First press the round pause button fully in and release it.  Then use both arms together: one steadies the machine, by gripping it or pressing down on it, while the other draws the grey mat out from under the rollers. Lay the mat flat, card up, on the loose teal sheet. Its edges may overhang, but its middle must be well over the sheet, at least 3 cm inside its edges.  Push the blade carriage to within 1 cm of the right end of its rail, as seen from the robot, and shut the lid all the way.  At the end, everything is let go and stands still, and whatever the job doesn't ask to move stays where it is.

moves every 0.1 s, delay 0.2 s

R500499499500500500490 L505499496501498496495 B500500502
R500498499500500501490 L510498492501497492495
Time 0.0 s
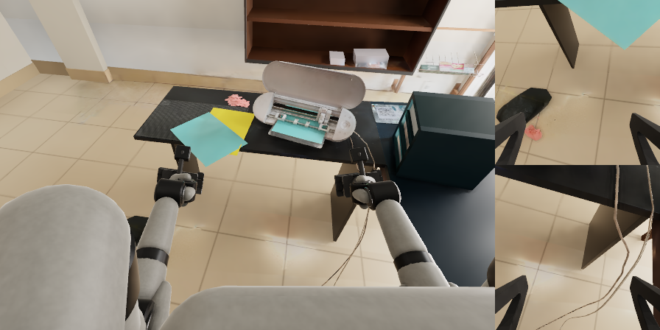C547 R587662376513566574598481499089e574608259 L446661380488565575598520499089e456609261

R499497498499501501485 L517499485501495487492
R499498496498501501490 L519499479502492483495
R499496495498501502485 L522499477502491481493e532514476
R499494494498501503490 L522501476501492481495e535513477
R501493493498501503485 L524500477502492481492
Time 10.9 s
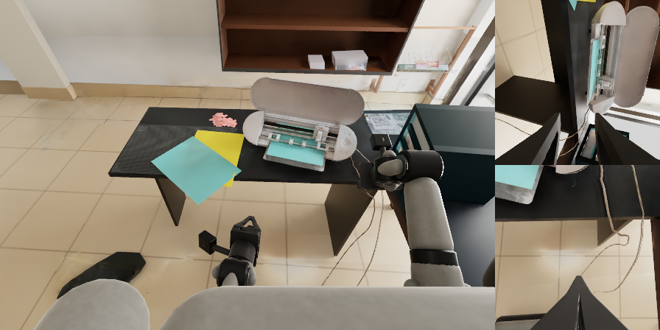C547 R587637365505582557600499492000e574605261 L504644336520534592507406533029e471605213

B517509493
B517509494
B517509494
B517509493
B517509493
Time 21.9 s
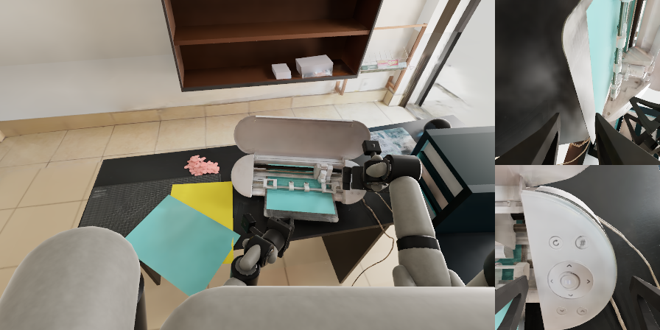C547 R587653374506583555599500489088e572604269 L532664347553539575518408535029e468612242

R499507506 L510501507
R499507505 L509500506
R499504503500500500465 L508497506
R498501502501499500465 L508499505e499498510
R500500502501500499479 L509500505e499498511
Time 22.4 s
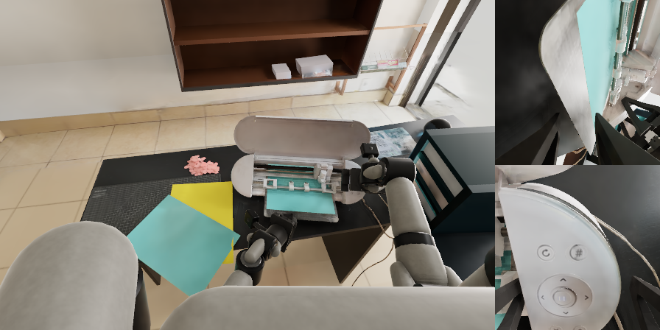C547 R587656376505584555599501489075e571603271 L535665351553539575517408535029e470612246

R502500501501500499485 L506499505
R502500501501500499485 L503499504
R502500501500500499485 L505499504
R502500501 L504499503
R502500501 L503498501
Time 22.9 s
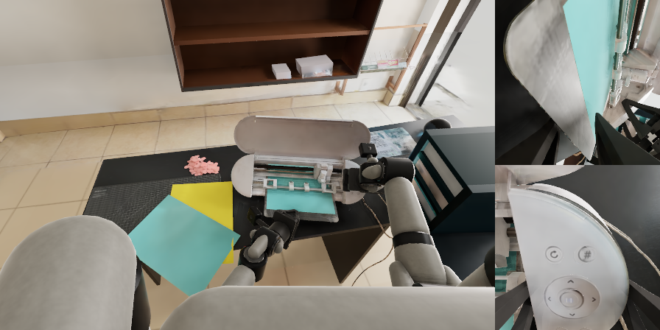C547 R586656376505584555599501490069e571603271 L537665353554539575518408534029e470611250

R502500501 L502498500
L502498500
R502500501 L502499500
L502499500
L502498500
L502499500
R502500501
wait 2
R502500501
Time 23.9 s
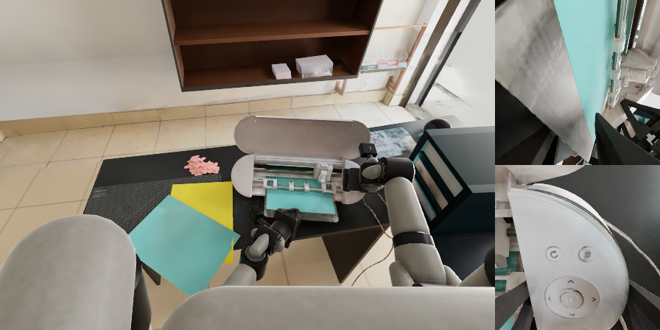C547 R586656376505584555599501490069e571603271 L537665353554538575518408534029e471611250

L500502501495499495500
L500504504491497490500
L497505504490497490490
L496505502491498492490
L498503500495499496476
L498503500498500500481
L497505498499500501485
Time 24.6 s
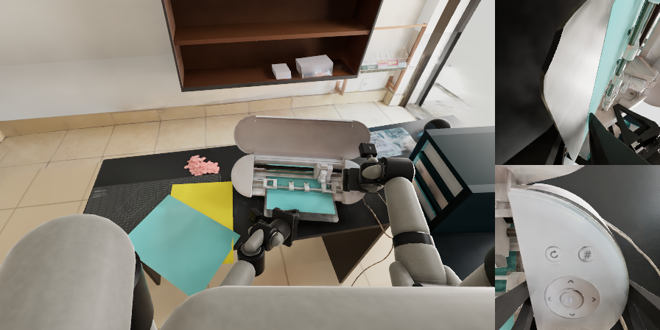C547 R586656376505584555599501490069e571603271 L539665355558538572502411545016e473611252

L496505498498500502485
L496505498498500502485
L497506496
L497506495
L497505491e491500496
L497504487e489500493
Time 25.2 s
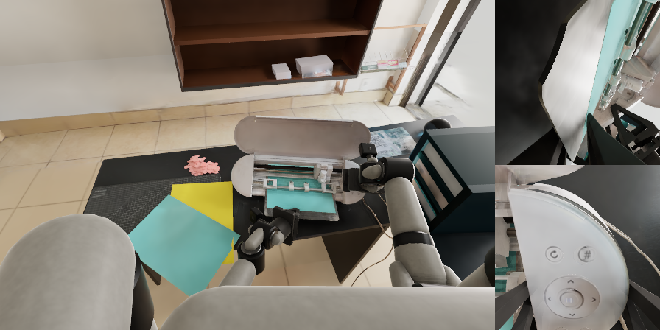C547 R586656376505584555599501490069e571603271 L539665355558538572502411545015e472611251

L495506479
L495507473498501500490
L496509466497503500490
R500502499 L495510463497504500490
R500503499 L496510458496505500490
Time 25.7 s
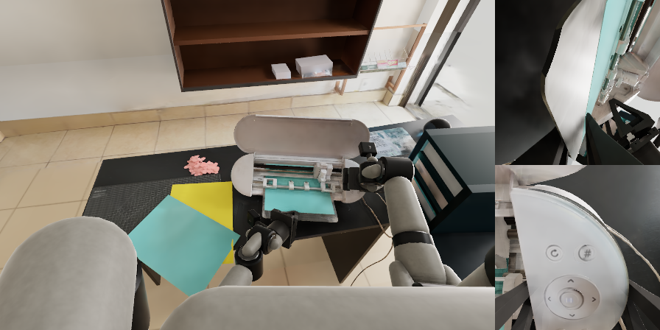C547 R586655377505583556600501490069e571603271 L536662350557536573502410543013e468611246

R500503498 L496510455495505500490
R500503498 L496511453494505501490e476494477
R500504498 L496511453493505501490e474492479
R500504497 L494513451493504502490
R501504497 L494514450493504502490
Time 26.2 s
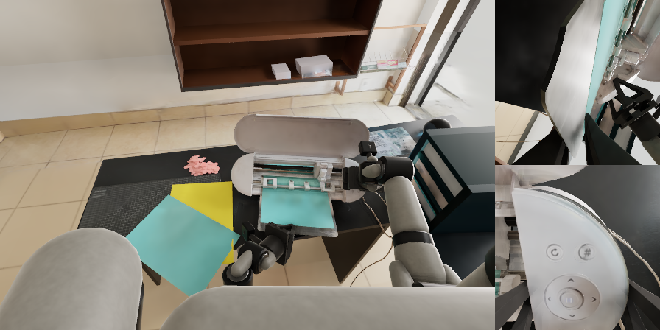C547 R586655377505583556600500490069e571603271 L532660336561536570504410543012e459609236

R501504497 L494514447493504501490
R500504497 L493514446494503501490
R500504497 L492514446494503501490e476485476
R500504497 L491513448495503502490e474483480
R500504497 L495512463495502501490
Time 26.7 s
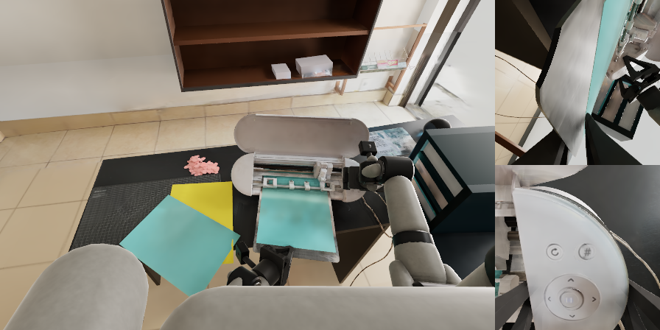C547 R586655377505583556600500490069e571603271 L528660318564538567506411544012e450605226

R500504497 L496512463495502501490
R500504497 L495511460495502501490
R500504497 L496512462495502501490
R500504497 L495512467495501501490e483488497
R500503498 L495510471496501501490e482488501
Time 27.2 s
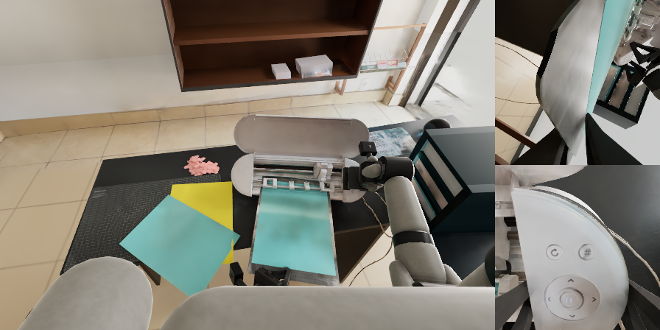C547 R586655377505583556600500490069e571603271 L526660306565538566507411545013e442600220

R501503498 L496510472495502501490
R501503498 L497509476495501501490
R500502498 L499508477495501501490
R500502499 L500509478496501501490e491493502
L501509478496501500490e491493504
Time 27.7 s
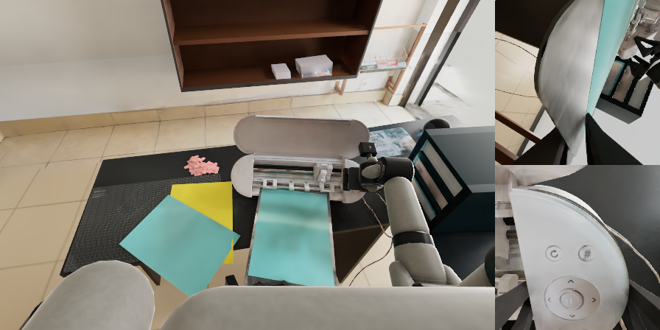C547 R586656376505583555600500490069e571603271 L523661299565539566508411545013e437596220

L499509481496501500490
L498508483496500501490
L500507483496500501490
L500507485496500501490e496496502
L500508487496500500490e496497504
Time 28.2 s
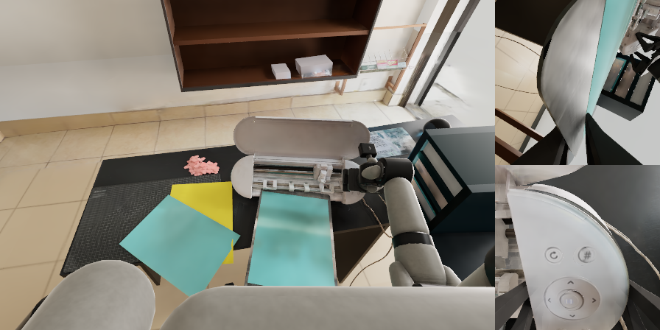C547 R586656376505583555600501490069e571603271 L523661295565539566508411545013e434594221

L499508490496501500490
L499508491496501501490
L500507491496500501490
L500507491496500501490
L500507491496501501490
